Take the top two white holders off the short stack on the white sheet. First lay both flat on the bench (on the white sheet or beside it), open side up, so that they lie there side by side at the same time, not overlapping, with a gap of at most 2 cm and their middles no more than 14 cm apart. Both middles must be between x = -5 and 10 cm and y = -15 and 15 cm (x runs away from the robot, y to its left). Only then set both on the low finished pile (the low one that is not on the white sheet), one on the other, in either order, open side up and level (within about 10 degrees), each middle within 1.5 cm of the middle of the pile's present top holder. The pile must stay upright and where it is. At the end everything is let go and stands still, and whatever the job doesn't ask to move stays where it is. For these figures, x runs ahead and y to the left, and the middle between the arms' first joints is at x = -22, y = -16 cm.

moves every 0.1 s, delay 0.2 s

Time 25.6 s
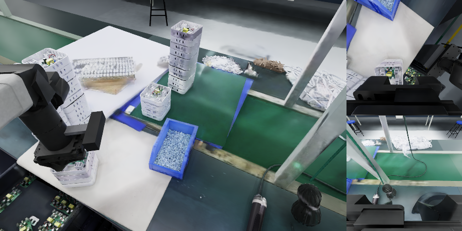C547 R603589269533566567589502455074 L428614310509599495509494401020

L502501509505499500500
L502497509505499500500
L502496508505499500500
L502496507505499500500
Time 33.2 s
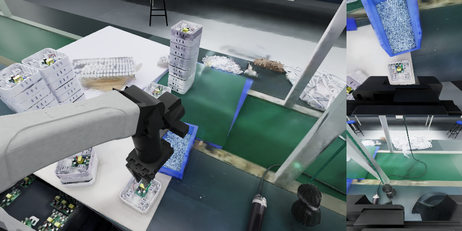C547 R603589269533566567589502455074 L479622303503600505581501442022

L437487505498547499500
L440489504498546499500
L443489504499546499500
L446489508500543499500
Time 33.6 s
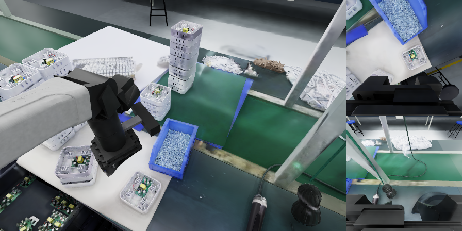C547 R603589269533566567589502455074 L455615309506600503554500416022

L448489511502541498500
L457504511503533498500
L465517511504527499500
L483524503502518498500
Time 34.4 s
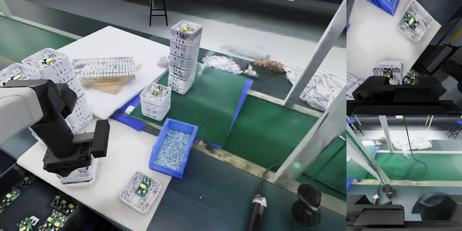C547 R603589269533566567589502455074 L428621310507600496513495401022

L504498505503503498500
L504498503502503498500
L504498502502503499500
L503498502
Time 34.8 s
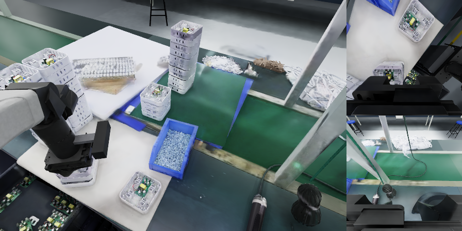C547 R603589269533566567589502455074 L428622311508600498512497401022

L502498501
L501498501
L501498500
hold
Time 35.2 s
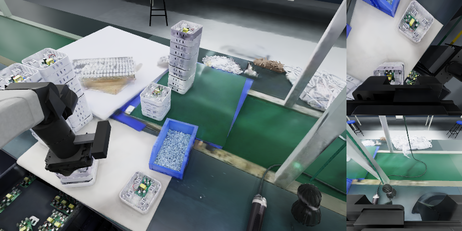C547 R603589269533566567589502455074 L429622312509600498510497401022

hold
hold
hold
hold
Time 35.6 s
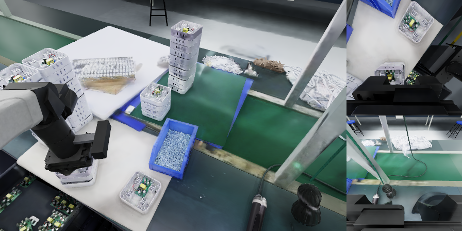C547 R603589269533566567589502455074 L429622312509600499510499400022

L500509504501499500500
L500518509502499500500
L500522507
L500521506500499500500
L500516504
L500512503498499500500
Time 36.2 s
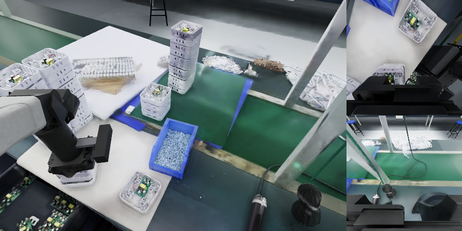C547 R603589269533566567589502455074 L429626312509600500510500400022

L500508502499499500478
L500506501498499500478
L500505500498499500492
L500505500
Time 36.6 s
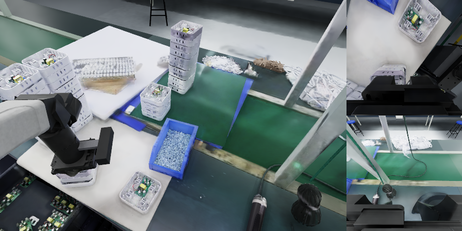C547 R603589269533566567589502455074 L429629313509600501509500400005

L500505500
L500505500
L500494495496496500498
L500484490494494500498
L514473488496486500498
L527464486498479500498
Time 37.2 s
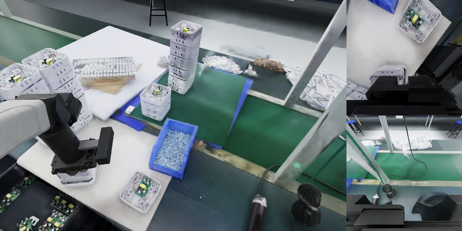C547 R603589269533566567589502455074 L429628313509600500510499401002

L545470485501473500498
L555478484503468500498
L560486481503466500498
L560490480503464500498
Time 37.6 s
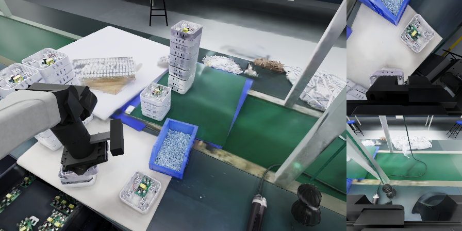C547 R603589269533566567589502455074 L439623310509600498523496403002

L562491482504463500498
L563491485505462500498
L567492487504461501498
L571493489505460500498
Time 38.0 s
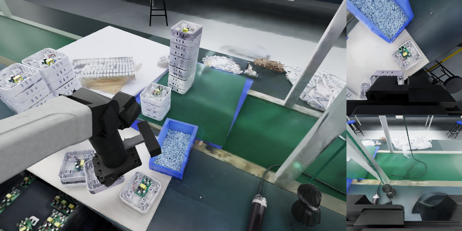C547 R603589269533566567589502455074 L460622301508600498545495411002

L574493488505459500498
L576493487505459499498
L579497489505462498498
L582501491506464496498
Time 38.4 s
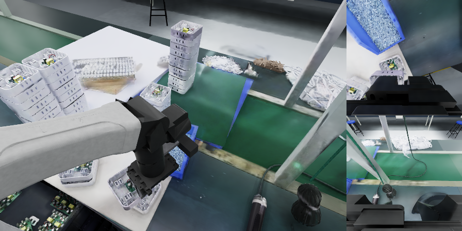C547 R603589269533566567589502455074 L483622294504600500569497428002

L564517496506473496498
L546530500505481496498
L519530503503489499498
L501526505502493502498
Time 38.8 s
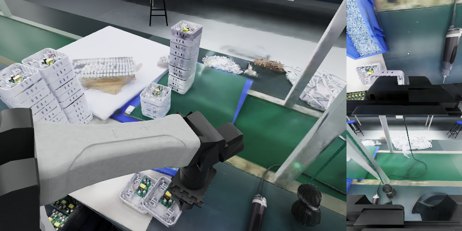C547 R603589269533566567589502455074 L506627288505600504584498447002

L496514505502496502498
L498504505503497501498
L501499507503498500498
L500498507503498500498
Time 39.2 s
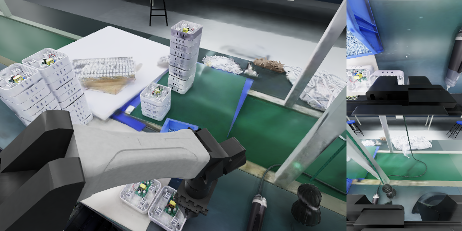C547 R603589269533566567589502455074 L508635287503600504587499451002

L499498506503498500498
L499498505502498501498
L499498504
L499498503
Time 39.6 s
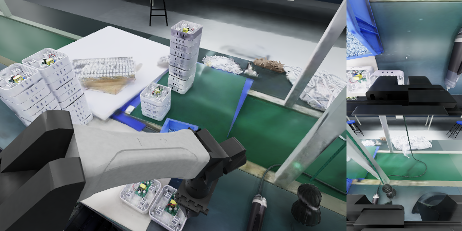C547 R603589269533566567589502455074 L508635288503600505588500452002

L499498503
L500498502
L500498501
L500498501
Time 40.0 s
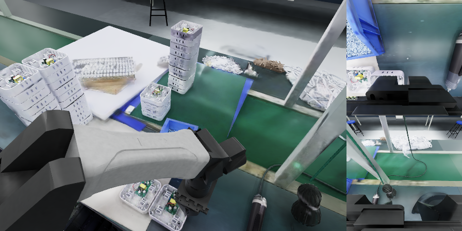C547 R603589269533566567589502455074 L508635289503600506588501453002

L500498501
L501498501
hold
hold
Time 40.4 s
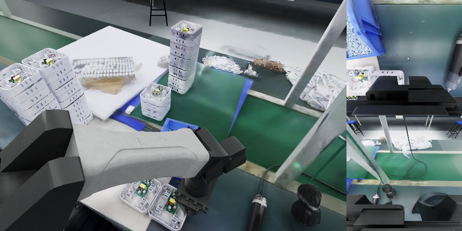C547 R603589269533566567589502455074 L508635289502600506588501453002

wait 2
L502509500501500499498
L504517501501500498498
L503521501
L500523499
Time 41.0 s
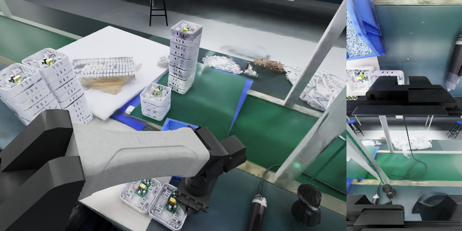C547 R603589269533566567589502455074 L509635289503600507588501453002

L497518498500500500498
L497514498500500500498
L499509498500500500519
L499508498500500500519
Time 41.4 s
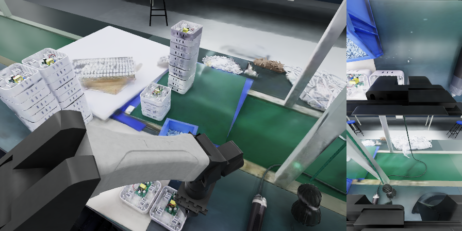C547 R603589269533566567589502455074 L508640289503600507588501453002

L498507498500500500517
L498506498
L498506498
L498506498
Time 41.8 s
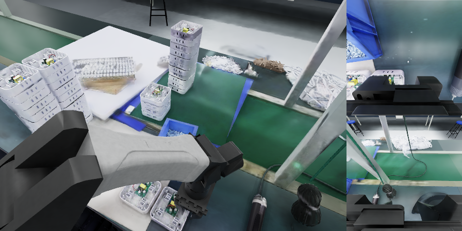C547 R603589269533566567589502455074 L509640289503600507588500453022

L498505498
L494493497499501502500
L491480496498501504500
L490460504503502501500
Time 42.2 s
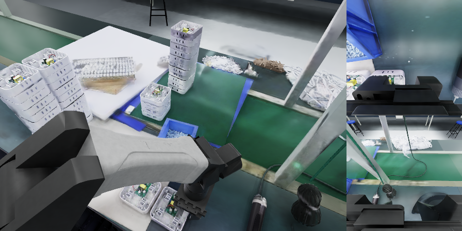C547 R603589269533566567589502455074 L508641289503600506588501453022

L491440513508503496500
L478440531520505487500
L463448545529506481500
L442466548533507481500
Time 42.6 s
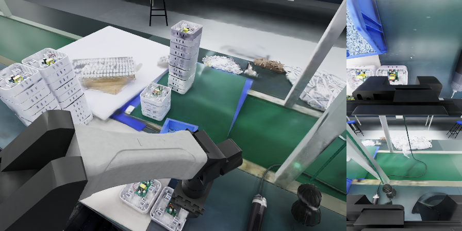C547 R603589269533566567589502455074 L505634290502600509588502453022

L435481547533508484500
L438487548534508485500
L442484551536508484500
L456497543530506486500
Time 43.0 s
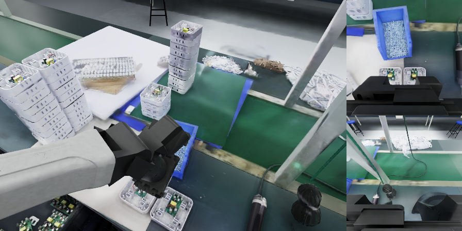C547 R603589269533566567589502455074 L485625301521591536588499453022

L469512533524505489500
L488524515512506495500
L498526502504506498500
L506509502503506498500
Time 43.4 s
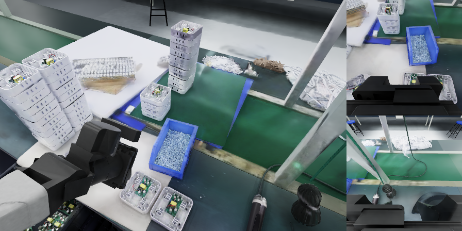C547 R603589269533566567589502455074 L466629312527577558591500458022

L507498506505505498500
L507493506505504498500
L505495504504504499500
L503496502502503499500
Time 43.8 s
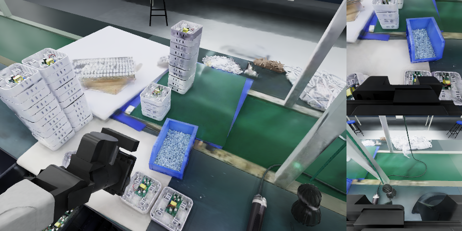C547 R603589269533566567589502455074 L465635312528576558590500456022

L503497501502503499500
L503498500501503499500
L502498500
L501498500
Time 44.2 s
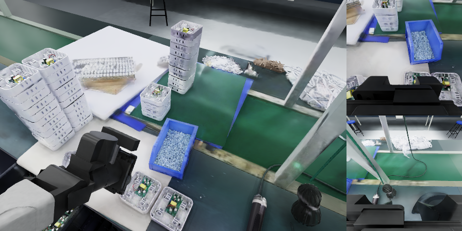C547 R603589269533566567589502455074 L466634312530575559589500455022

hold
hold
hold
hold
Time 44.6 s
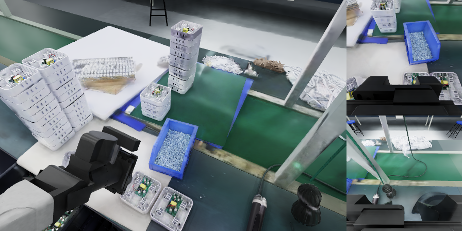C547 R603589269533566567589502455074 L466634312532574559588500453022

hold
L501507503502500500500
L503513507504501499500
L502519506502501499500
L500521504
L500514503500501500500
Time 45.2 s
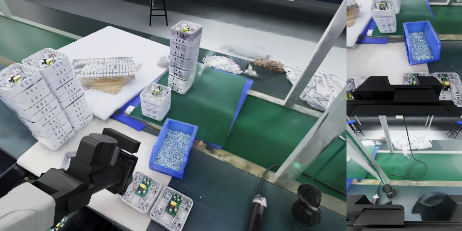C547 R603589269533566567589502455074 L466636313532573560588500453022

L499510502500500500500
L499507502500499501478
L499507501499499501478
L496507501499498502492
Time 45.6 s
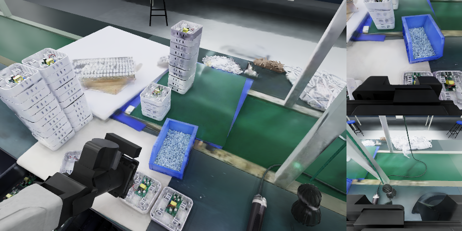C547 R603589269533566567589502455074 L467640312534574559587499451015

L497506500
L497506500
L497506500
L495501493495499503498
L492496487492499504498
L492475486492500504498
L493455487493500504498
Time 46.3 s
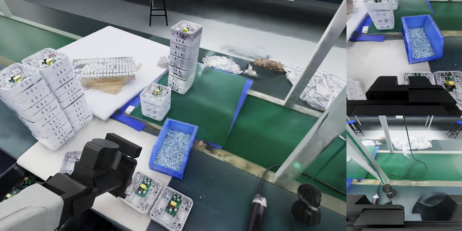C547 R603589269533566567589502455074 L467641312534574559587499451002

L498432508498500501498
L502421526502501499498
L500435547503500499498
L500453559502500500498
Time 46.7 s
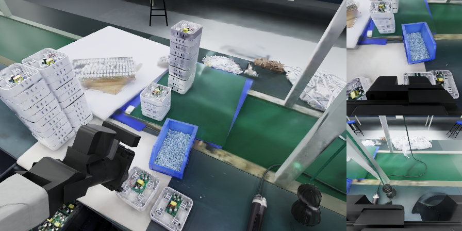C547 R603589269533566567589502455074 L466626313532576557587499451002

L498477565498499501498
L498486568
L498487570498499500498
L498484572500499499498
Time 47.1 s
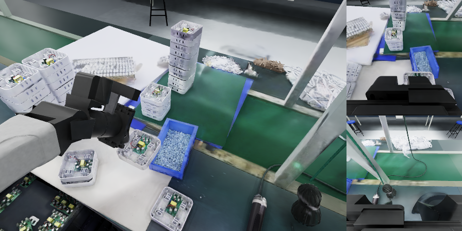C547 R603589269533566567589502455074 L466613334531575559589500454002

L499482573501499499498
L499483572500499499498
L499485564
L498487556499499499498
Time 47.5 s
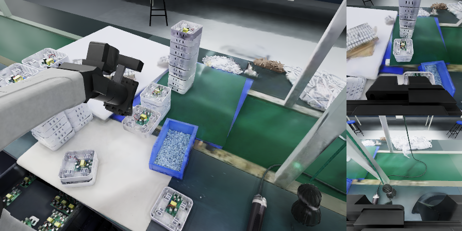C547 R603589269533566567589502455074 L465610358529576559590500457002

L498490540499499499498
L499492528499499499498
L499495513
L499497504
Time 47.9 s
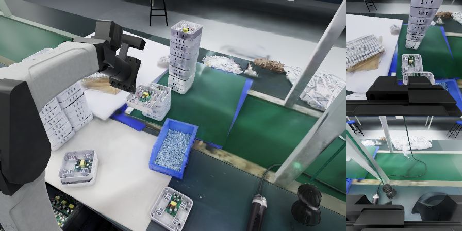C547 R603589269533566567589502455074 L465607378528574561591500458002

L499498500
L499498500
L499497501
L499497502
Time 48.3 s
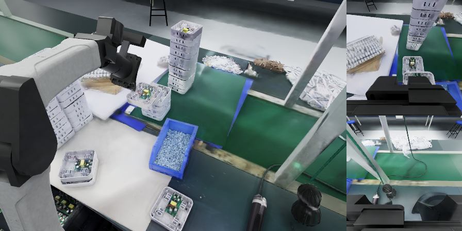C547 R603589269533566567589502455074 L465607380528574561591500458002

L499497502
L499498501
hold
hold
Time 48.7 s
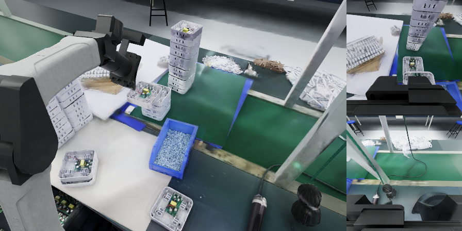C547 R603589269533566567589502455074 L465606380528575560591499458002

hold
hold
hold
hold
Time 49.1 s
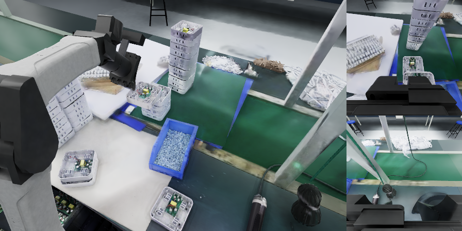C547 R603589269533566567589502455074 L465606380528575560591499458002

L503500506499500500498
L506502512498500501498
L513501527
L518502536
L518504539
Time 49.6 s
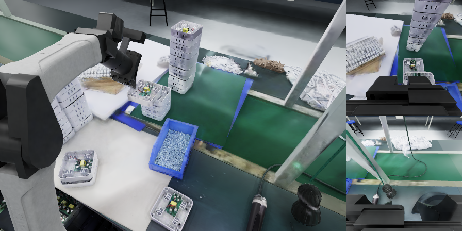C547 R603589269533566567589502455074 L465606384528575560591499458002

L519507534500500500498
L514512518
L508515506499499501498
L503515498498498501498
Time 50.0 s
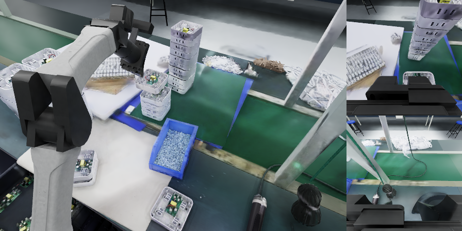C547 R603589269533566567589502455074 L470606399530573562590500457002

L502513496498498501498
L502509497
L503502499
L503498500
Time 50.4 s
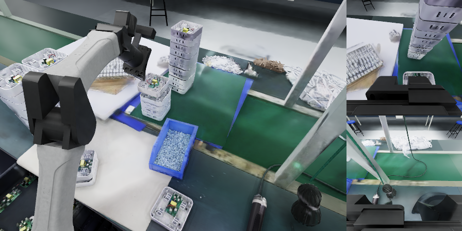C547 R603589269533566567589502455074 L471611399529575559590499457002

L503498500
L503499500
L503499500
L503497500
L502494500
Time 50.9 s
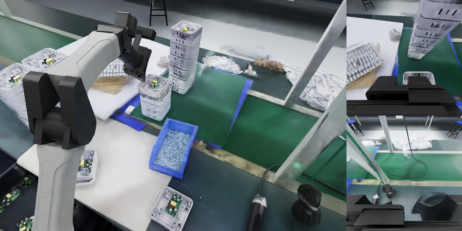C547 R603589269533566567589502455074 L471612399529576559590499457002

L501491501
L500492501
L499492500
L499491500
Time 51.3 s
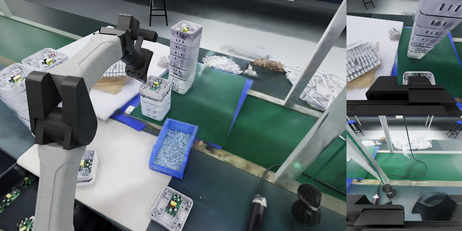C547 R603589269533566567589502455074 L472613399528576559591499458002

L499492500
L499495500
hold
hold
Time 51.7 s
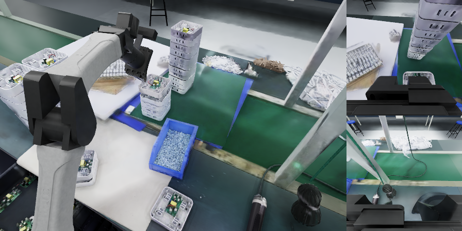C547 R603589269533566567589502455074 L472611399528575560591499458002

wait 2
L500506502
L501511503501500500498
L500515502
L500517499499500500498
L499511499499500500519
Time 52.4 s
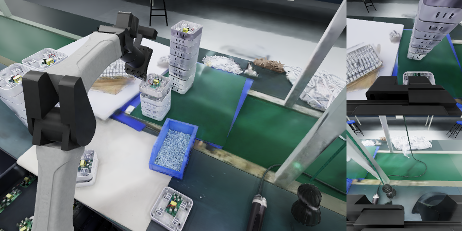C547 R603589269533566567589502455074 L472612399529574561591499458002

L500502501501500500519
L500500502501500500516
hold
L499503499
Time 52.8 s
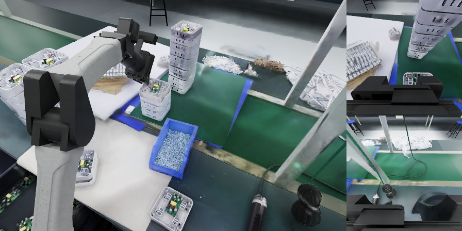C547 R603589269533566567589502455074 L472615399528575560591499458022

L500504499
L500503499
L499496496498500500500
L498489493496500501500
L501472489499500500500
L504457488503500499500
L507470471504499499500
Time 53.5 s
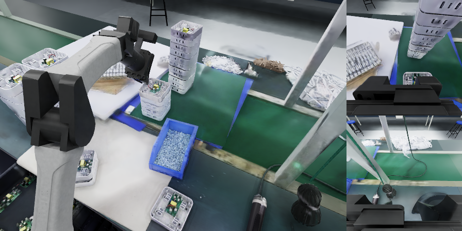C547 R603589269533566567589502455074 L472612398528575560591499458021

L512482454504500498500
L515497435
L518504433502500499500
L517508435503499499500
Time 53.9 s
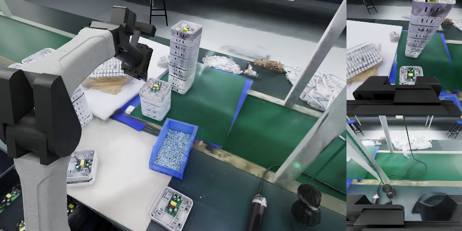C547 R603589269533566567589502455074 L473604386529573562591500458021

L515509436503498499500
L513509435503498499500
L512508435502497499500
L511508436502496499500
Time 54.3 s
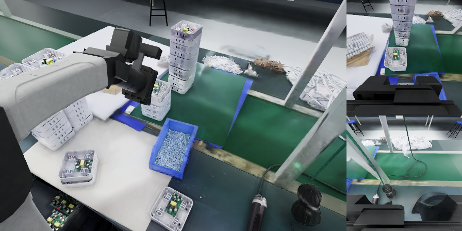C547 R603589269533566567589502455074 L478607360530574560590500456021

L510510434501496499500
L509513433501495499500
L508514432500494500500
L510514435501494499500
